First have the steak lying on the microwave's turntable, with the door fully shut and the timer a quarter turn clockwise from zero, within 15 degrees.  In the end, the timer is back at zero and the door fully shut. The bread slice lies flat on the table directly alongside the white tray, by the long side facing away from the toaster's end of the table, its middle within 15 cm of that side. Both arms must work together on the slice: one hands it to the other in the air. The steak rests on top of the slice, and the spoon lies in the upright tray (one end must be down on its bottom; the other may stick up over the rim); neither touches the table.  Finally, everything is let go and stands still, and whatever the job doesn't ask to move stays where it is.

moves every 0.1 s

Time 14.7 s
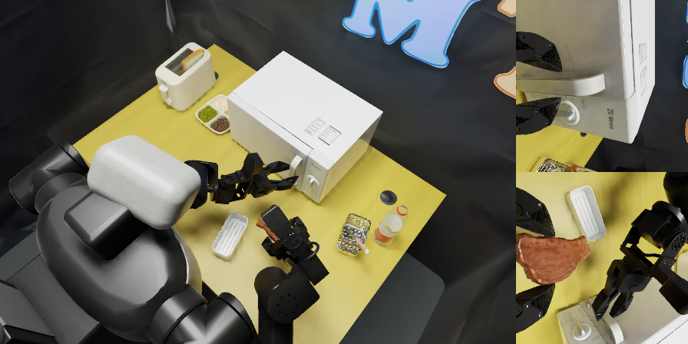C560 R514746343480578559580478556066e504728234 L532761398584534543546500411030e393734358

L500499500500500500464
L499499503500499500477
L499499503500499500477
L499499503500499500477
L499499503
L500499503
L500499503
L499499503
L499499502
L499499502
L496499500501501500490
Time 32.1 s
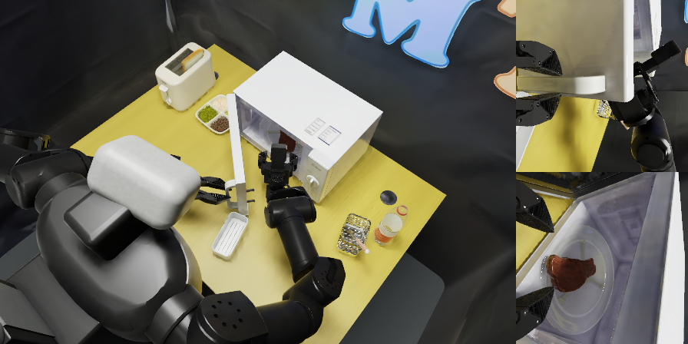C560 R518774426507548587600500492076e528712289 L480761378594535497497500400023e342700373

R496500485e511496488
R498500485500498500500
R499499486
R499498486501498500500
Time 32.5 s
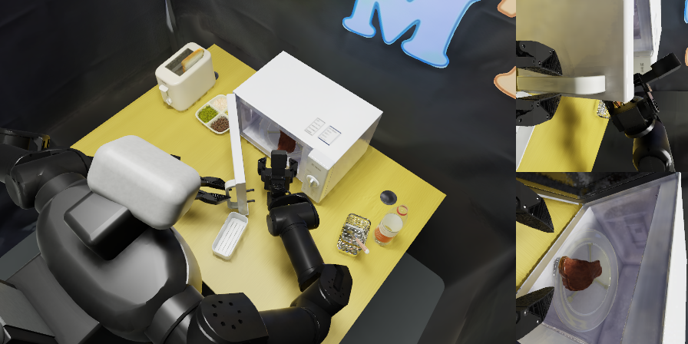C560 R517773420505548587600500494076e532711284 L480761378594535497497500400023e342700373

R498500485
R499501484
R498500485
R499500485
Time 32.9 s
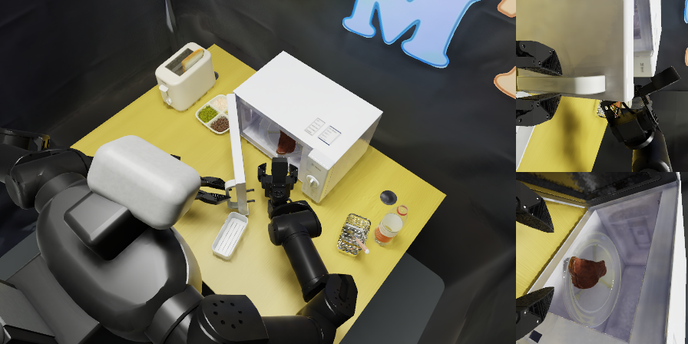C560 R517774415504548588600500495076e534711279 L480761378594535497497500400023e342700373

R499500485
R500499485
R500499485
R501499485
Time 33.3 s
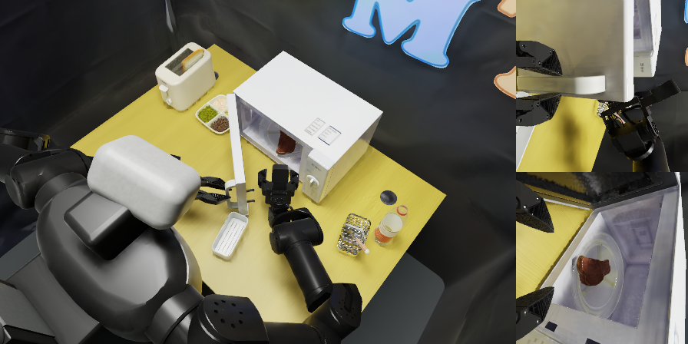C560 R517773409504548588600500495076e536710273 L480761378594535497497500400023e342700373

R502499486
R504497487500501500500
R505497487
R504497486500501500500
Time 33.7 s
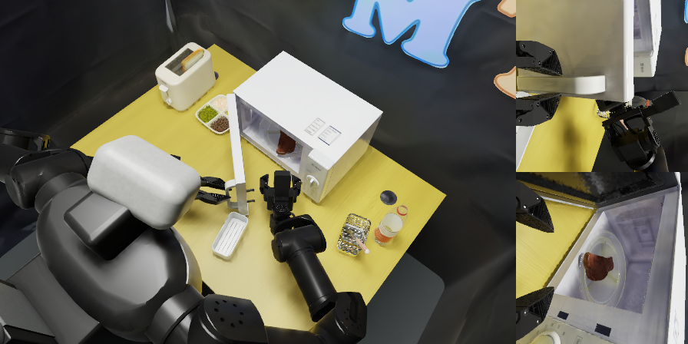C560 R519773402505548587600500494076e538709268 L480761378594535497497500400023e342700373

R505496487
R504495487500502500500
R505494487
R504495487
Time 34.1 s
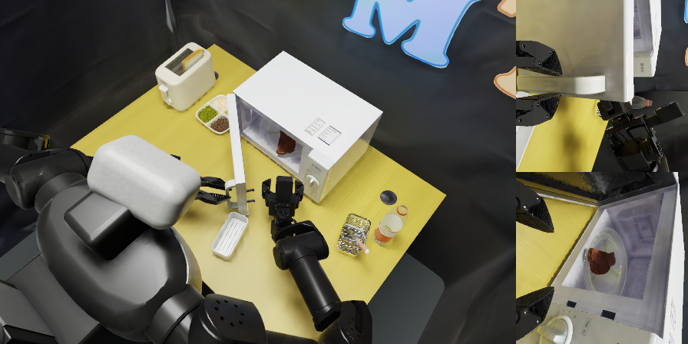C560 R521771397507549587600500492076e540707262 L480761378594535497497500400023e342700373

R509489482502502500500e503497478
R511482477503502500500e504494471
R514475469504503500500
R516469464505503500500
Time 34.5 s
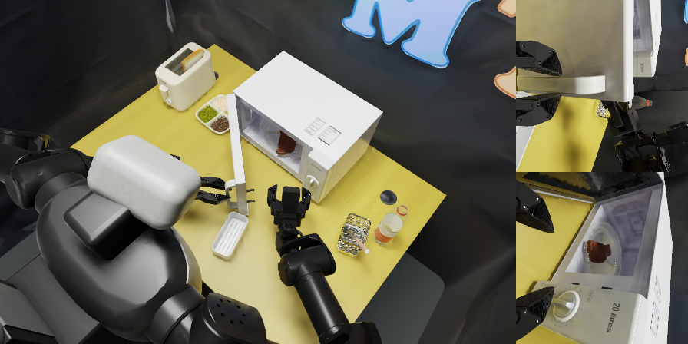C560 R526763386510545589599500489076e542703250 L480761378594535497497500400023e342700373

R516468461505503499500
R517467461505503499500
R516467461505502499500
R517467460505502499500
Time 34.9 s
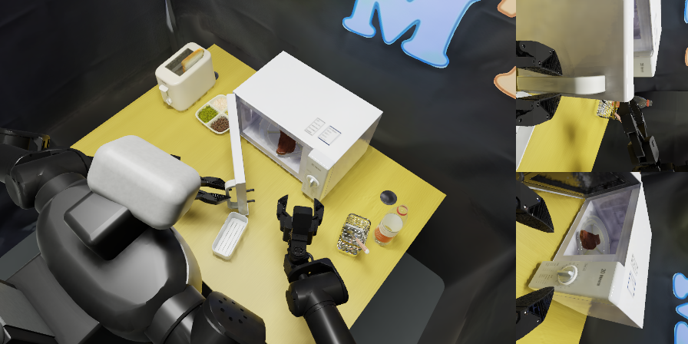C560 R533751372514539591599500485076e544693235 L480761378594535497497500400023e342700373

R514471465504502500500
R512475469503502500500
R506486483
R501497495
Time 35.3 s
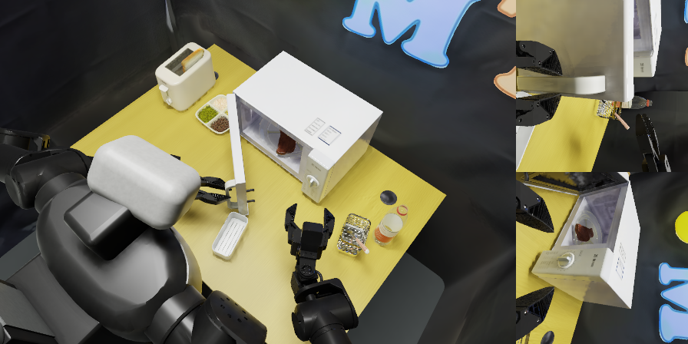C560 R538742361517534592598500482076e544682224 L480761378594535497497500400023e342700373

R498499500
R498499500
R498499501
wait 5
R500500500500500500464 L506499501
R500500500500500500464 L512499502500497499490
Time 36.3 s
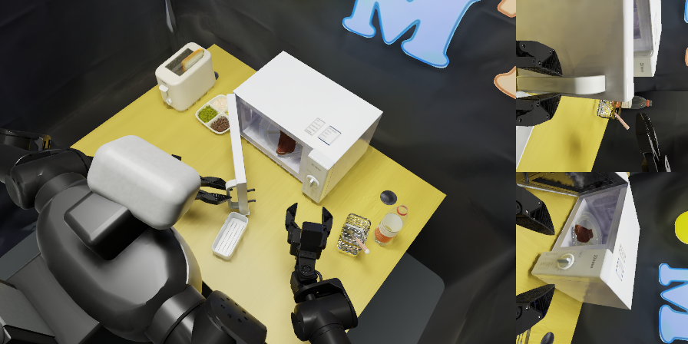C560 R538742361516534592598500482060e544682224 L481761378594535498498500400023e342701373

R500500500500500500471 L516499502500496499490
R500500500500500500489 L515499502500496500490
L515499502500496500490
L515499503501496500490
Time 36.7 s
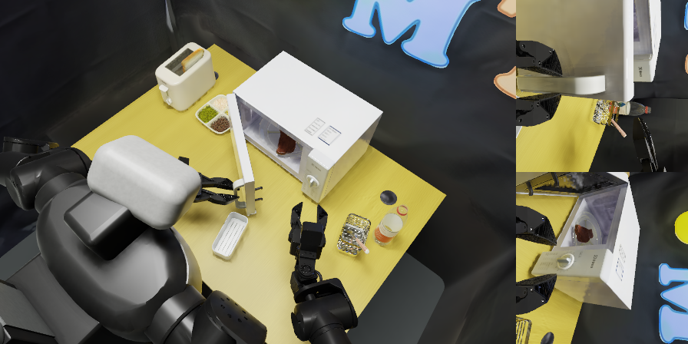C560 R538742361516534592598500482041e544682224 L487761378594535503503499400023e345707370

L515499503501496499490
L515499503500496499490
L515499504500496500490
L516499504500496500490
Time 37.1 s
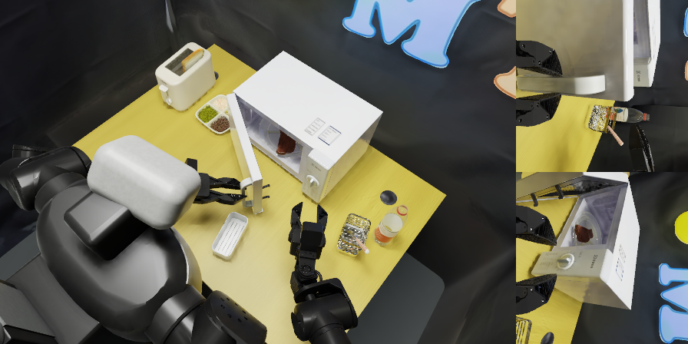C560 R538742361516534592598500482041e544682224 L493761379593535508509499400023e349712368

L516499505501496500490
L515499505501496499490
L515499505501496499490
L515499505500496500490
